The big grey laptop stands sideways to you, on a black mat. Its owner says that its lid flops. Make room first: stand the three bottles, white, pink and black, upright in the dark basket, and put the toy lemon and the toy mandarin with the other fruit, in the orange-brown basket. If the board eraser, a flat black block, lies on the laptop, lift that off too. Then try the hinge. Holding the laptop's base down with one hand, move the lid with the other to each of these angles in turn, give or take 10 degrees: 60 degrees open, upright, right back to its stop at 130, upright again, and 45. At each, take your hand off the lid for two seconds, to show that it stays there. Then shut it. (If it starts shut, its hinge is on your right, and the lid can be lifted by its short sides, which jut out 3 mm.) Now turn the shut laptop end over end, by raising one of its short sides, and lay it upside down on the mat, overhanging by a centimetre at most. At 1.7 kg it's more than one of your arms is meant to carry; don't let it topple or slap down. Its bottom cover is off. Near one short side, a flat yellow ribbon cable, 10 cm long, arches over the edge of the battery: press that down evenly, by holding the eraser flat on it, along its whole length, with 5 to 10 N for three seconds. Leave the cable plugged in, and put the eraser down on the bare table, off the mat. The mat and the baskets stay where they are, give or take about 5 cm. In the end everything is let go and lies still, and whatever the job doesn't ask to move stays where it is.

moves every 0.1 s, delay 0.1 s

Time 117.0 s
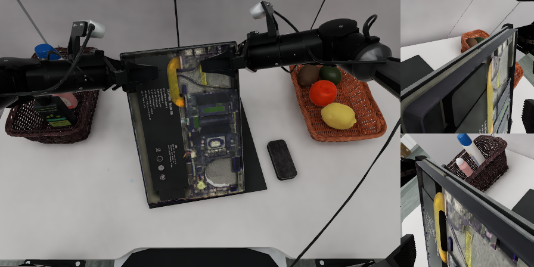C561 R505605354410539518539556574092 L474606349583537542556442441090

R485517524484508502505 L510518530486492494507
R486518522485507501500 L510519528486493495500
R487515517487506501500 L511517524488494496500
R487515515487505500500 L511518522488495496500
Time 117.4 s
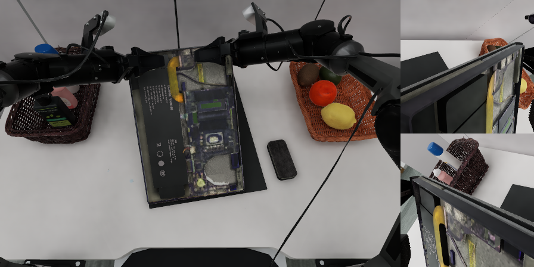C561 R503614366412542522547568556099 L473616362578542546561431460100

R486515515487506500500 L512518521488495496500
R485514513487505501500 L513517519488496496500
R484515512487506501500 L514519518488496496500
R483515512487506501500 L515520518487496497500
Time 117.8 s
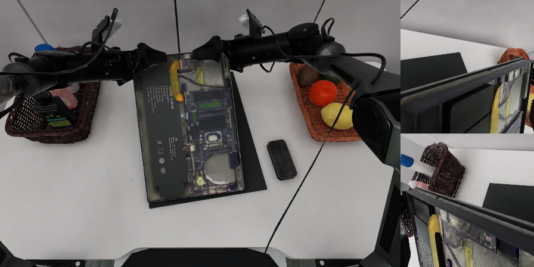C561 R503625375416547525554574540100 L472627371573548548563425479100

R483512510488505501500 L516519516488496497500
R482512508488505501500 L517520514488496497500
R482512508488506501500 L518520514488496497500
R481509507489506501500 L518518512488496497500
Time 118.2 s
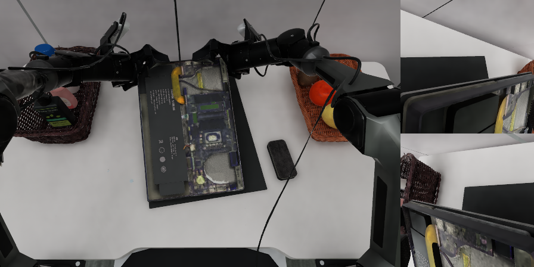C561 R504638383420553527559578522100 L472640379568556548564423498100

R480510506488506501500 L518520511488495498500
R479510506488507501500 L517520510488495498500
R478501503491505502500 L518512507491497498500
R477496500493504502500 L518507504492498497500
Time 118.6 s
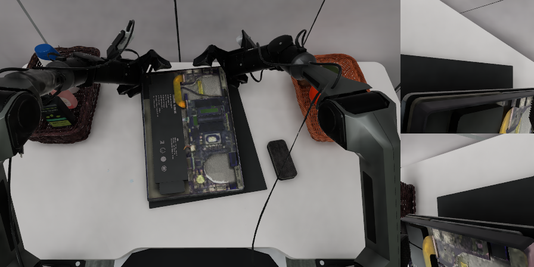C561 R505651388425560528563577503100 L471653384562564546565425517100

R477492499494503502500 L518504503493498497500
R476487498496502502500 L519499502495499497500
R476483496497501503500 L519496501497500497500
R483478497499498502500 L513486500499502499500
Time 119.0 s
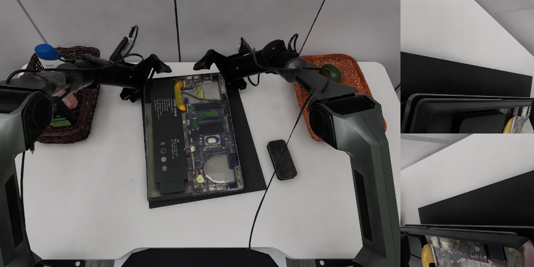C561 R505658390429564528565575492100 L470660386559568544563428528100

R490477498501496501500 L505480500500503500500
R495478499501497501500 L500482498500503500500
R501480500 L495484498501503500500
R506480501 L491484498
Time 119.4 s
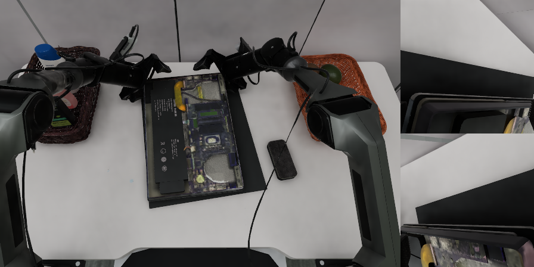C561 R505658390429566525566575492100 L469660386558570542564429530100

R510480502 L488485498
R510481501 L488487497
R511482502 L488490496
R513485501501500501500 L489494494500502500500
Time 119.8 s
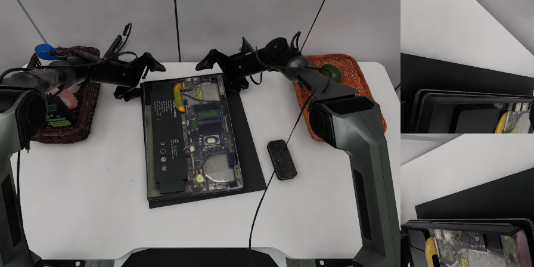C561 R507658390428565524565575492100 L465659386558570542564429529100

R515489500500500500500 L489496493
R514487498499500499500 L490494492498503500500
R514486496498499499500 L491491490498503500500
R512472496 L495476492498503500500
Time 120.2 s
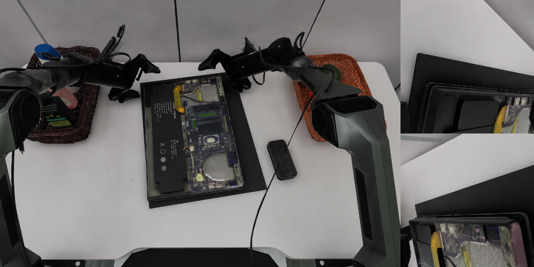C561 R509658390428565524565576492100 L462659384558570541564429530100

R509458496 L498462494
R504464498 L500468496
R502475500 L500478498
R500486500 L500489498
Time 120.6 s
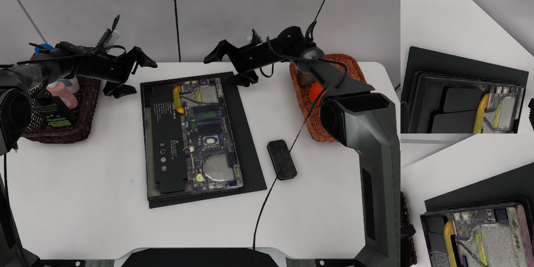C561 R513650389427565522565576490100 L461652383559571539564430531100

R501491500 L500493497
R500492500 L500493498
R499493500 L500494498
R499495500 L499496499
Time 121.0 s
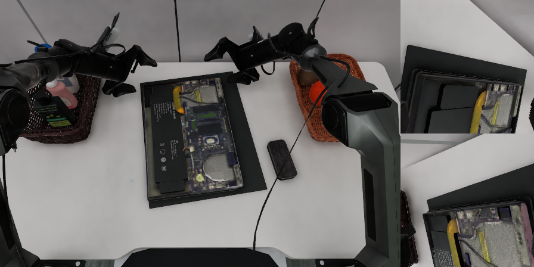C561 R513648389428566522565575490100 L461650382559571539564430530100

L499498500
hold
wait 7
R508504489500500495500 L497489495502500503500
R517507477500500490500 L493478489504501505500
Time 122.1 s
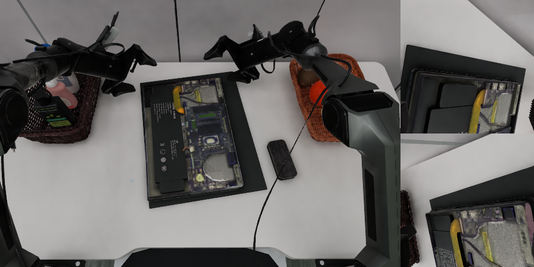C561 R513647389428566522566575491100 L461649382559571539565430530100

R522509470502500486500 L488474481504502508500
R525508469504501485500 L484476477503502510500
R525508469506501485495 L481483473502502512500
R526508470507501485495 L479486471502502513500
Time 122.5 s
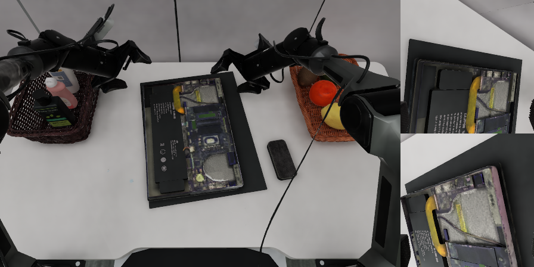C561 R519649378438575522575565491098 L457640376555574540572434523100

R526508470509500485494 L479489469502503513500
R526508470510500484500 L478489470503503514500
R526508470511499484495 L477490471504502514500
R526508470511499484500 L477490471505502514500
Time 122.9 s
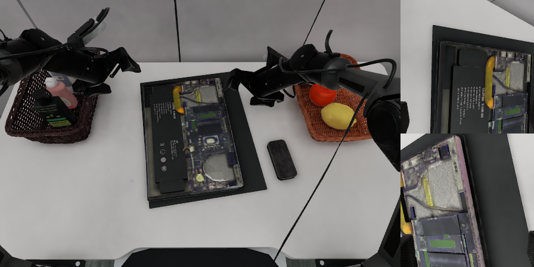C561 R527651366451583528585552495091 L451634365546580539582445517100

R526508470512498485495 L477490472505501514500
R527507470512498485500 L477491472505501514500
R527507470513497484494 L476491472506501515500
R526506470513496484500 L477491471506502515500
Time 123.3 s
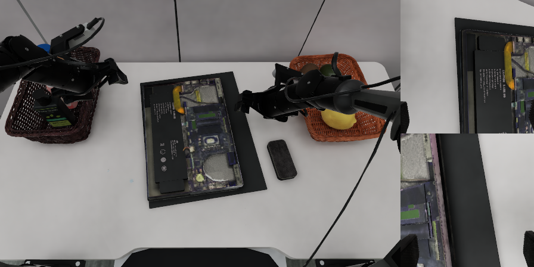C561 R535654354464586536592538502085 L444629355535584542590458511100

R526506470513495484500 L477492471506502515500
R526506470513494485500 L477492471507502514500
R526506470512494485500 L478492471507502514500
R526505470512493485500 L478491472507502514500
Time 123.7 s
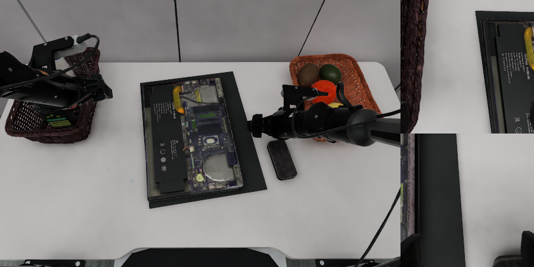C561 R543656342476586546597521512082 L437625344522586546596472505100

R518503482509496490500 L484494483505501509500
R516502484508495491500 L486496485505500508500
R515502485507495491500 L487496486505500508500
R515503483507495491500 L487496485505500508500
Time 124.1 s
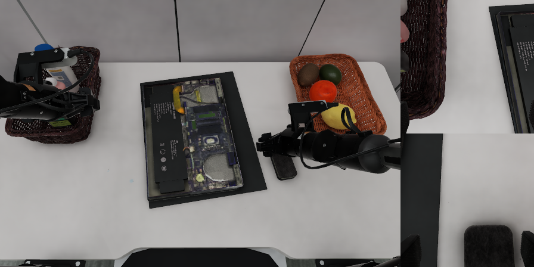C561 R549657333483584552598508519082 L431622336514585550599483501100

R511502488505496493500 L490497490504500506500
R507501495504499496500 L492498492503500505500
R504500500502499498500 L493498493503500505500
R502500502 L494498493503500504500
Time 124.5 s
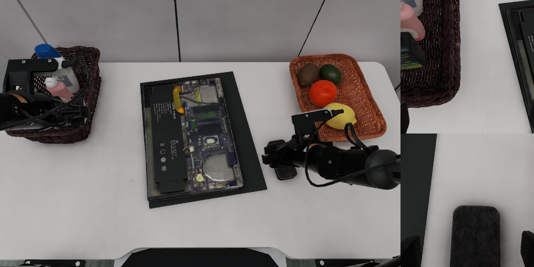C561 R552657329486583555597501523082 L428621332508584553600491500100

R502500501 L495499494503500504500
R502500501 L495499495503500503500
R502500501 L495499495503500503500
R502500501 L496499495503501503500
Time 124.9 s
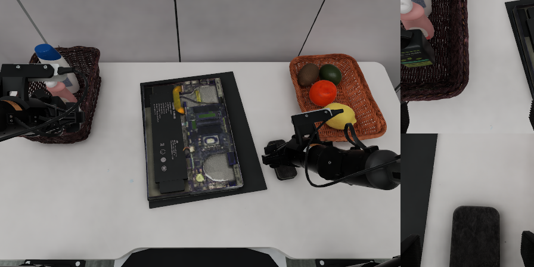C561 R552657329486582555597500524082 L426620329505584555600495499100

R502500501 L497500496502501503500
L498500499
hold
L500502502
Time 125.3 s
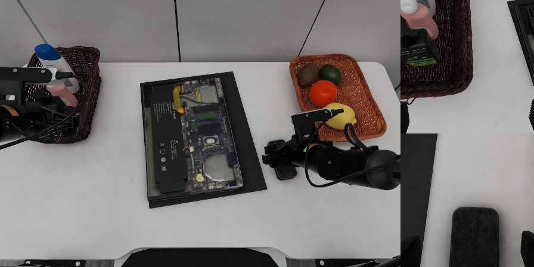C561 R552657329486582555597500524082 L425619327503583556600498498100

L500502502
L500502502
L500501502
L500501502
hold
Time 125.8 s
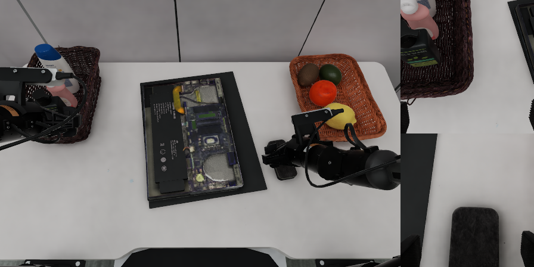C561 R552657329486582555597500524082 L425619328503583556600498498100

hold
hold
hold
R502507495496504500500
R505514490491508500500
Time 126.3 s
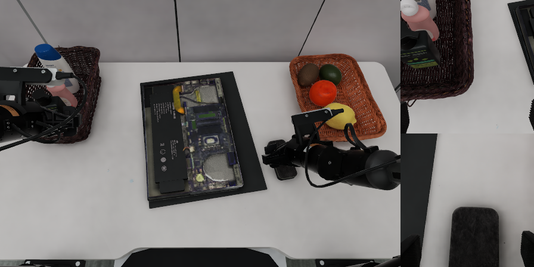C561 R552657329487582555597500524082 L425619328503582557600498498100

R505523489489509499500
R502529489487507498500
R498526494491503499500
R496521499495500499500
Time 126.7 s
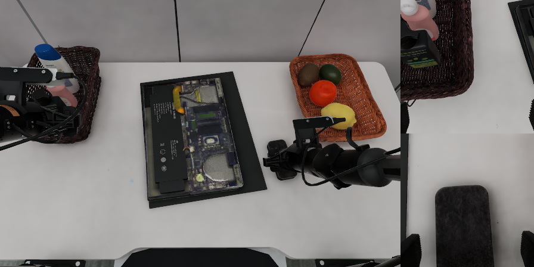C561 R555664326494588547599500513082 L425619328503582557600498498100

R495512501499500500460
R495505503500499500460
R496502503500499500460
R496502502500499500460
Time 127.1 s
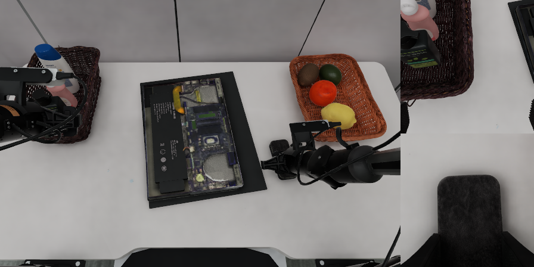C561 R555668325495589545599500513048 L425619328503582557600498498100

R496502502500499500460
R496502502500499501460
R497501502
R498501501
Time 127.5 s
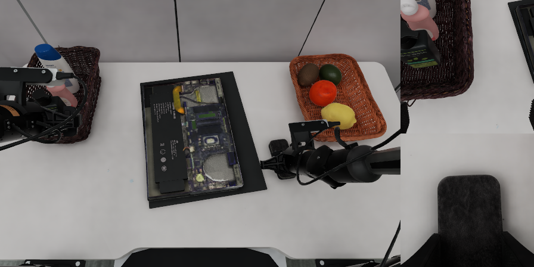C561 R555668326494589546599500513048 L425619328503582557600498498100

hold
hold
R495488501504497501490
R490476503508493501490
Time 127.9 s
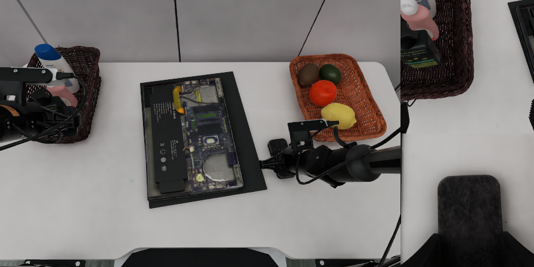C561 R554668326494589546599500514048 L425619328503582557600498498100

R480469507511492502490
R474467509512491502490
R481477506508494501490
R491484506506498501490
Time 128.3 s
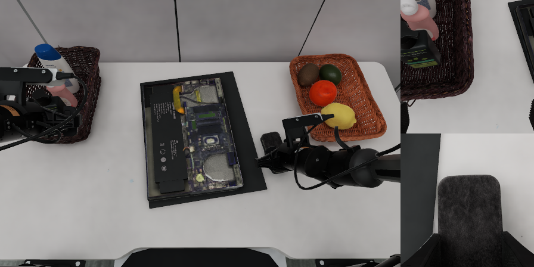C561 R548661328488584552597500523048 L425619328503582557600498498100

R498489505504500501490
R500491504503500501490
R500491504503500500490
R500491504503500500490
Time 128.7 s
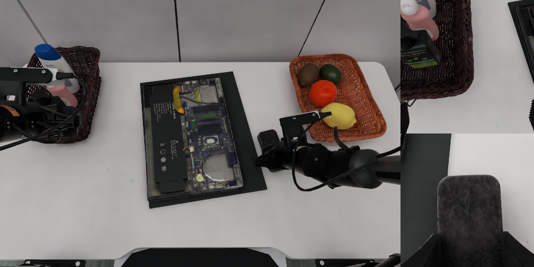C561 R547659328487583553597500524048 L425619328503582557600498498100

R500493503
R500496502
R500498502
hold
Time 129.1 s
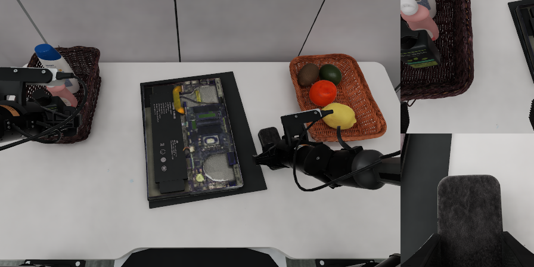C561 R547658329487582555597500523048 L425619328503582557600498498100

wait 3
R489498507498498504490
R477495515496496507490
R469495519493494509490
R467500517491493508490
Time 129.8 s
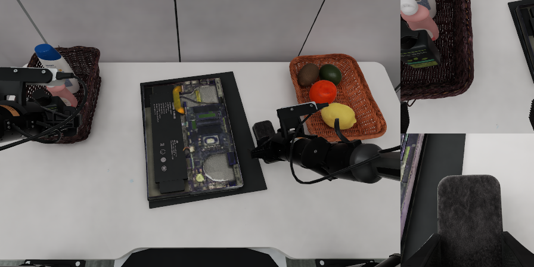C561 R541654333481581555596505526048 L425619328503582557600498498100

R468503515489493507490
R468504515489493505490
R469503516488494503490
R470503515488494501490
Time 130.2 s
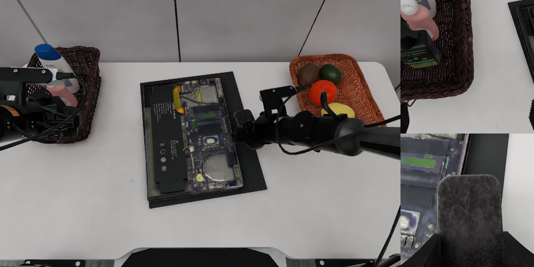C561 R530652341469583547593515533048 L425619328503582557600498498100

R471504515489495499490
R469505513489495498490
R469506513490497497490
R470505514491498496490
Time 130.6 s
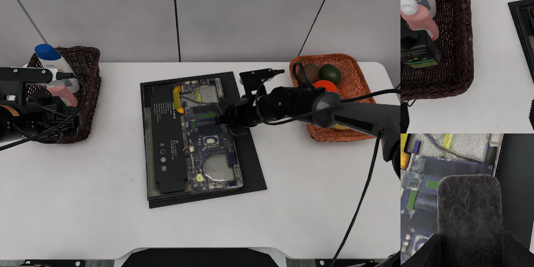C561 R519651349466586538591519537048 L425619328503582557600498498100

R470505515492499495490
R471506515492501494490
R471507515493502493490
R472507515495504493490
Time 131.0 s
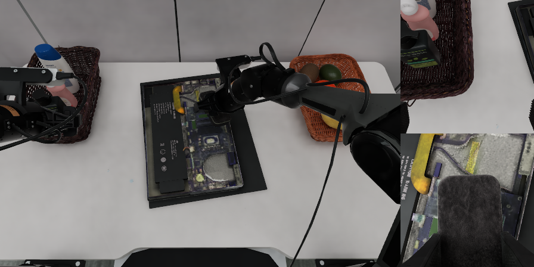C561 R508650356469589533591517538048 L425619328503582557600498498100

R472508516496506492490
R473508516498507492490
R473509517500509492490
R474510517501510493490
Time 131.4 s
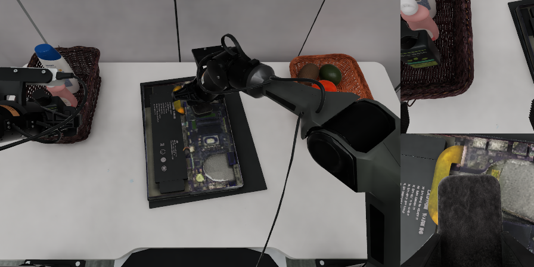C561 R496650363476591534594512533048 L425619328503582557600498498100

R485510510500508495490
R488512509500509495490
R490512510501509496490
R489512511502509496490
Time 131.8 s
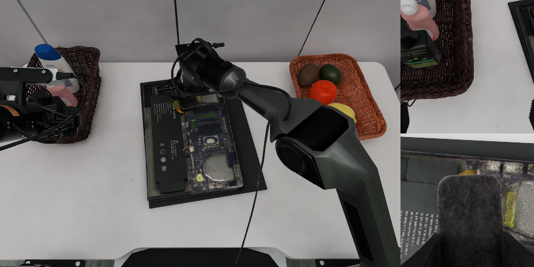C561 R488651369483590539596507526048 L425619328503582557600498498100

R493512506501506496490
R496514503500505496490
R498515503500505496490
R499515503500505497490
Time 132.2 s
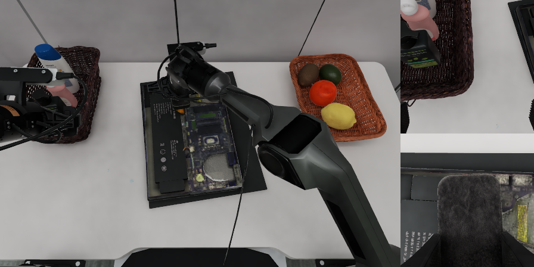C561 R484653372487589543598504520048 L425619328503582557600498498100

R500515502500505497490
R500514502500505497490
R500514502500505497490
R500513501500505497490
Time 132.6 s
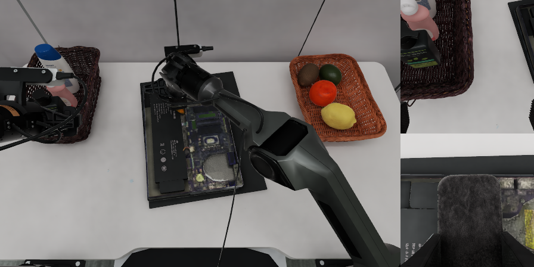C561 R482655373490588545599503517048 L425619328503582557600498498100

R501512500499504497490
R503510499499503497490
R505508499498502497490
R505507499498501497490
